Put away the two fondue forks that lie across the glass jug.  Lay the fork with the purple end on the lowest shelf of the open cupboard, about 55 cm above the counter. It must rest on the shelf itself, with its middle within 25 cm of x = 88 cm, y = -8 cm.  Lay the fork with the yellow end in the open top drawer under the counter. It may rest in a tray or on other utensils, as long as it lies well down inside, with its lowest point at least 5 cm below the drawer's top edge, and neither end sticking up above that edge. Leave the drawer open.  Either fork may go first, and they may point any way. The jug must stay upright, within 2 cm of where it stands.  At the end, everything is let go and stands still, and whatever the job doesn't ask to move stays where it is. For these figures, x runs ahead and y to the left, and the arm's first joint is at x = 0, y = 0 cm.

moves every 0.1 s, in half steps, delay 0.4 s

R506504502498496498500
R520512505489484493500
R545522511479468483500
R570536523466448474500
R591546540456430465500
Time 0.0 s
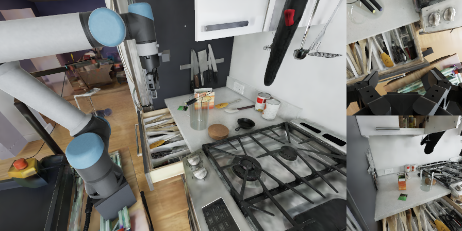C532 R473560393501600500497500400085

R604550563445416458500
R606550587439408450500
R597544608434406446500
R579536625434410444500
R555528631436416444500
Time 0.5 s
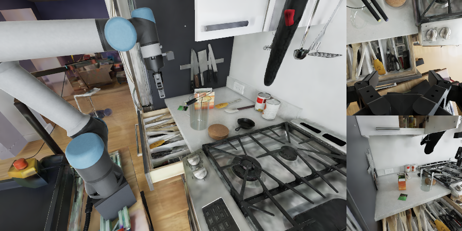C532 R483564396515598487519484403085

R531520626443428450500
R512512611453440455500
R500508584464458466500
R496506554476472478500
R494506530485484487500
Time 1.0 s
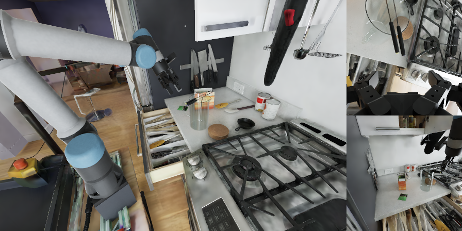C532 R496569413551581473549446432085

R495506514492492495500
R496506506496496498500
R496506502
R496506500
R496506500
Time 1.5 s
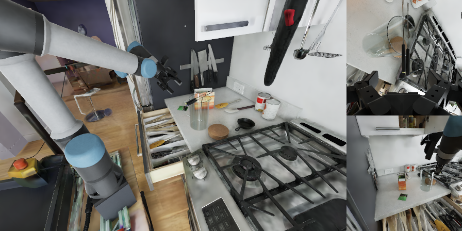C532 R497569423567569472551430450085

R498504498
hold
hold
hold
hold
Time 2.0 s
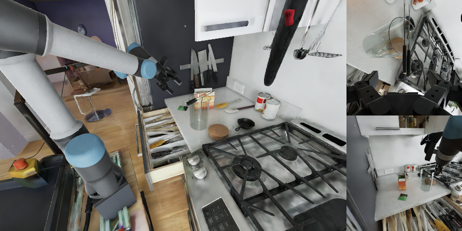C532 R496570424568568472551429451085

hold
R508508497490506495460
R514518495479512489460
R514520495477514488460
R518526495469516484490
R520528495465518480460
R518526497469516482468
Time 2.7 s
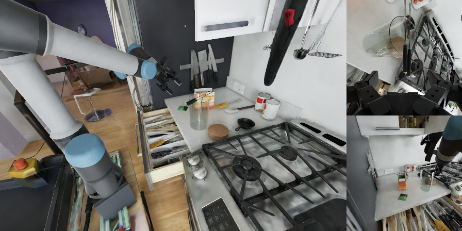C532 R496571423568568471551429452085

R520528497465518480484
R522528497465518480485
R520526497467516482488
R520526497467516482500
R520524497469516482500
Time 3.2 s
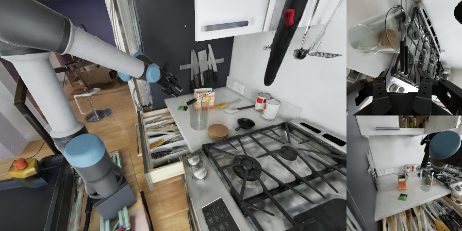C532 R499575422569555454540417461042

R520524497471516484500
R518520497475514486500
R518516495481510489500
R518514493485506491500
R517512491489504493500
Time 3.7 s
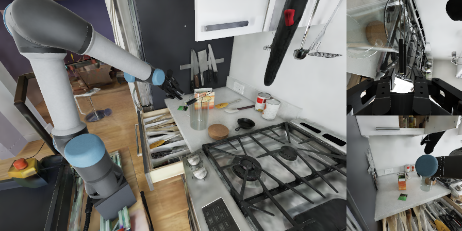C532 R502580421569539439529408473030

R517510489492504495500
R517508489494504496500
R517506489496504496500
R515506489
R515506491496502498500
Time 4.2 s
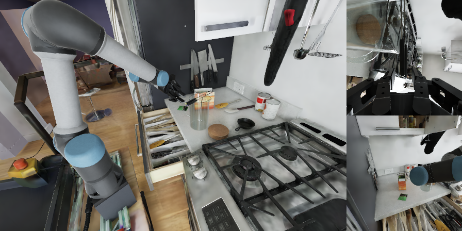C532 R504582419568530433523405481030

R513504491
R511506491
R511504491498502498500
R510504493
R510504493
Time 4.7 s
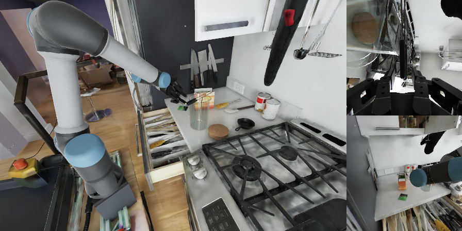C532 R506583418567528431521404482030

R508504493
R508504493
R508504493
R508504493
R508504493
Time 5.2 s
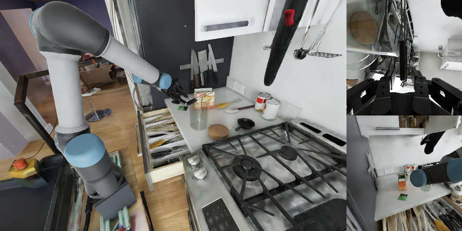C532 R508584417567527431521404483030

R507504491
R507502491
R507502491
R508502493
R508502493
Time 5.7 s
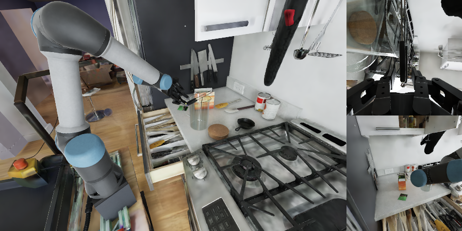C532 R508584416567527430521404483030

R506502496
R504502498
hold
hold
hold
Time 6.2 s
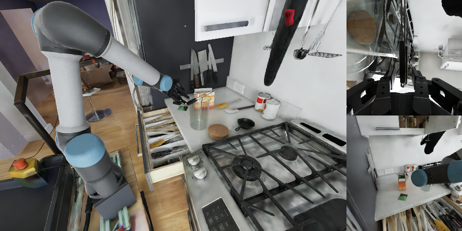C532 R509584415567527430521404483030

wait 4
R500498500498500500470
R500498500498500500470
R500498500498500500470
hold
R500500500500500500477
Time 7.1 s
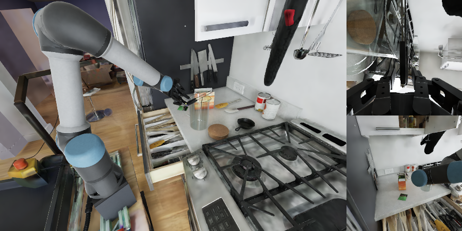C532 R509585415567526430520404483030

R500500502500500500490
R500500502500500500490
R500500500500500500490
hold
hold
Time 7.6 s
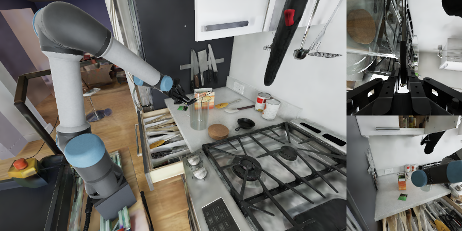C532 R509584415567526430521403484011

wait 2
R500494500
R500486500
R492464503
R486442505
R459424513
R431410519
R405406524
R388404528
R387412526
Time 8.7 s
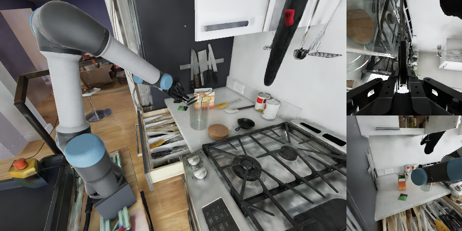C532 R509580415566526430521403484011

R393420523
R421440515
R449460509
R470476506
R484486503
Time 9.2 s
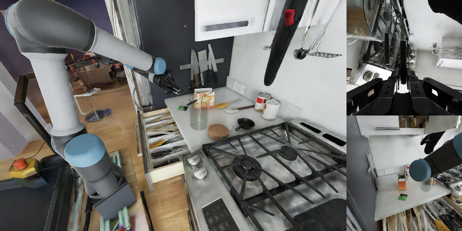C532 R496569419566526430521403484011

R490492503
R494494500
R496496500
hold
hold
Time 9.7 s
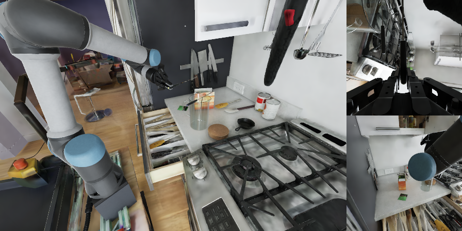C532 R488563420567525430521403485011

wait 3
R498504500502502500490
R492516499506506502490
R478536497514510505490
R462560499523518510490
R444588502531524516490
R426612509542532521490
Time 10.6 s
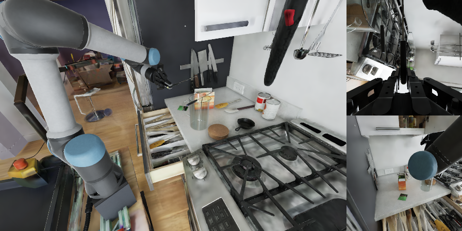C532 R488562420566526430520403484011

R409634522550536527490
R394650537556540530490
R379662556563542536490
R367668575567542540490
R358666596571542545490
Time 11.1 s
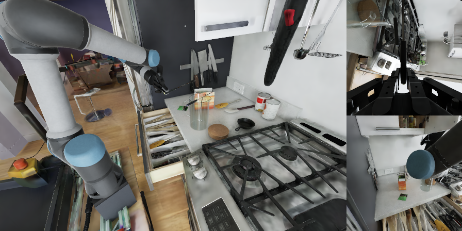C532 R480573421556542428524409466011

R351658616573538549490
R349644632576536551490
R347626645574532551490
R352606648572528551490
R358584648567522550490
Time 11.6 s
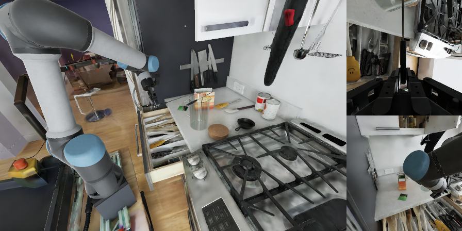C532 R464595429532571437528429435011

R367564641563518548490
R380546628557514544490
R395530611549510539490
R416520590540508531490
R438512564528504522490
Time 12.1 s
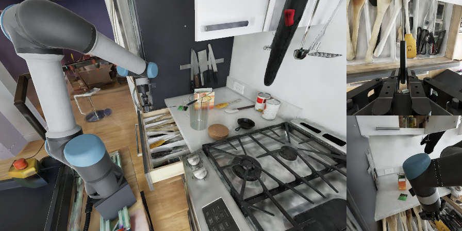C532 R442612451502594467529468410011

R459510539517502515490
R475508520509502509490
R486508507504500506490
R492508501
R496508498
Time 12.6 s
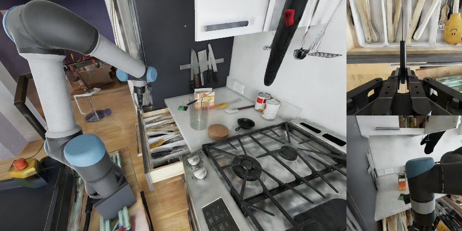C532 R427616468482598493527498404011

R498508496
R498506496
R500506496
hold
hold
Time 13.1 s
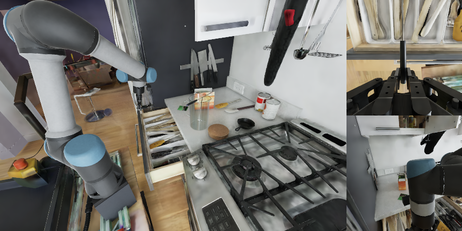C532 R425616469480598495527501404011

hold
hold
hold
hold
R502510502
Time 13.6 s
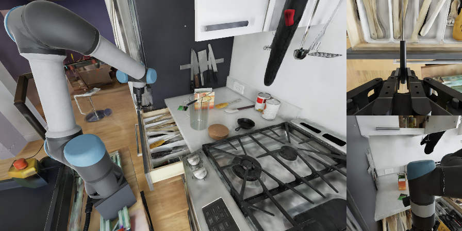C532 R425617468480598495527500404011

R502522502
R502534502
R502534502
R502538502
R502540502
R502544500
R504548500
R504550500
R504550500
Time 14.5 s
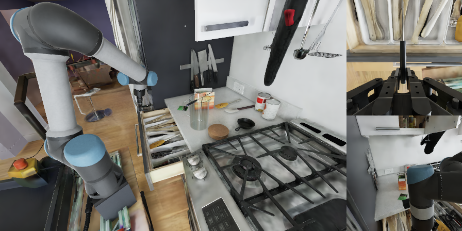C532 R425622469480598495527500404011

R504550500
R504550500
R506550502
R508550503500502498490
R512548503
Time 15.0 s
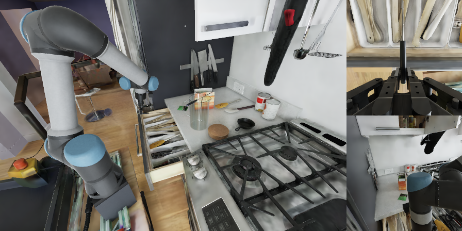C532 R426628469480598495527500404011

R514548503
R518546505500500496490
R522544507
R526542506500500494490
R531538508
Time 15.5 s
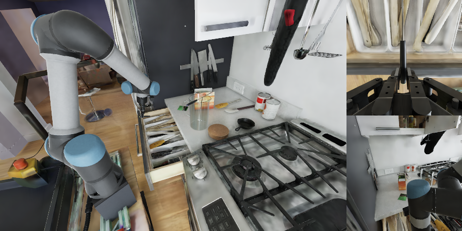C532 R427636469480598495527500404011

R533538510501500492490
R533538510503500492490
R533538510503500492490
R531538510503500490490
R527540508503500490490
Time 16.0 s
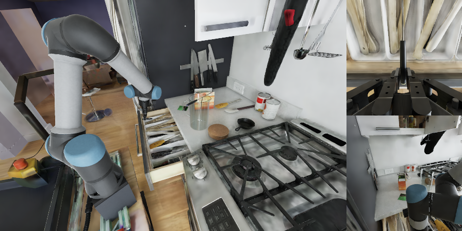C532 R430642470482598495526500404011

R524542506503500488490
R520546507503500486490
R518546505503500486490
R512546503505500484490
R508546503505500484490
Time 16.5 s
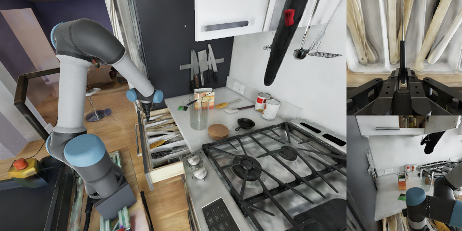C532 R435648471487599496526500404011

R504544502505500484490
R500540502503500486490
R500536500503500486490
R498530500503500490490
R498528500503498490490
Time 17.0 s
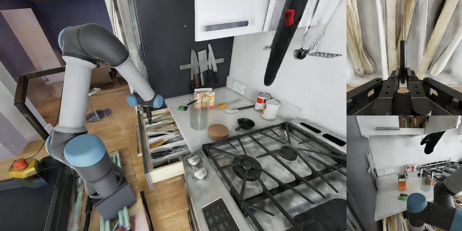C532 R438656472495600499526500403011

R496524500503498490490
R496524500501498492490
R496522500501500492490
R496520500501500492490
R496518500501500492490
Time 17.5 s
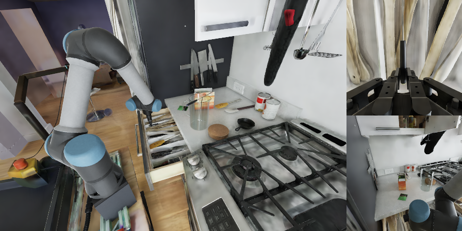C532 R438660472501600500526500403011

R496518500502500494490
R496516500502500494490
R496514500
R496514500502498496490
R496512500
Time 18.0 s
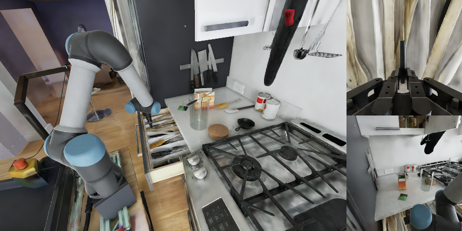C532 R438663472505600501526500403011

R496510500500498496490
R496510500
R496508500500500496490
R496508502
R496508502502500496490
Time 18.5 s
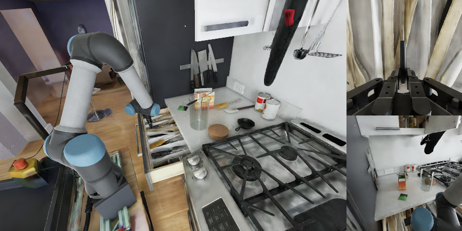C532 R439665472508600502526500403011

R496508502
R496510502
R496510500502500496490
R496510500
R496510500
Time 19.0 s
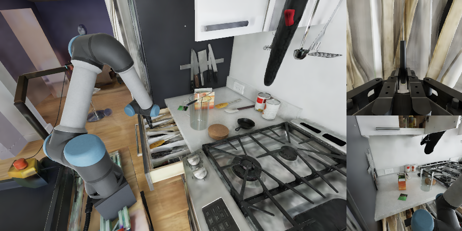C532 R439667472509600502526500403011

R496506500
R496504500
R496504500
R496502500
R496502500
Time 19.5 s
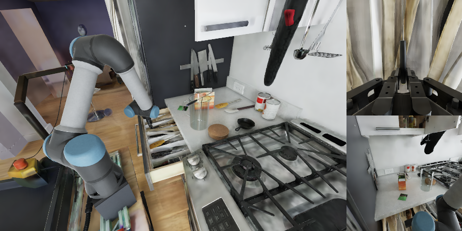C532 R439668472511599503526500403011

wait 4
R500498500500500498514
R502496500500500498513
R502494500500500498513
R502494500500500500513
R500494500500500500512
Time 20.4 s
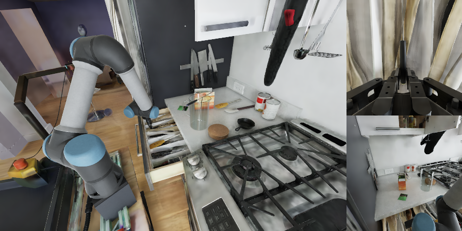C532 R438668472511599503526500403011

R500494502
R500494502
R502494502
R502494502
R502496502
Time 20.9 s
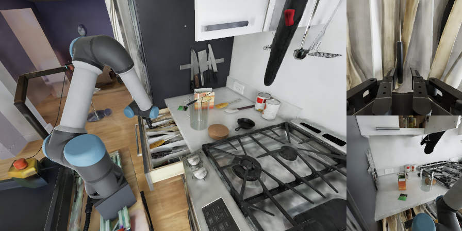C532 R438668472512599503526500403023

hold
hold
hold
hold
hold
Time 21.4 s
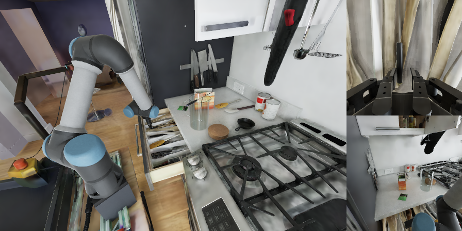C532 R438668472512599503526500403023

R502480500
R502460500
R504424500
R504394500
R517364489496496496500
R530344476494494494500
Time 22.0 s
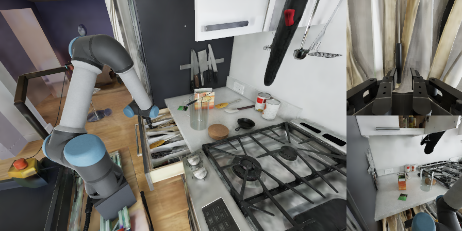C532 R438666473512599503526500403023

R555342452487488489500
R576346433481482483500
R564386440483484485500
R575394429479482483500
R583396422477480482500
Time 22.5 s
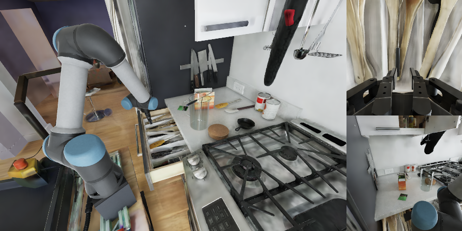C532 R440651472513599502527499404023

R594388411475478480500
R604380403472476476500
R581406422477480482500
R583404420477480482500
R587400418477480480500
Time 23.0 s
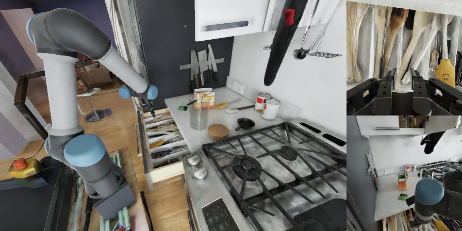C532 R452630461522597493536486408023

R596390409474478478500
R604380403472476476500
R581406422477480482500
R585402420477480482500
R587400418475480482500
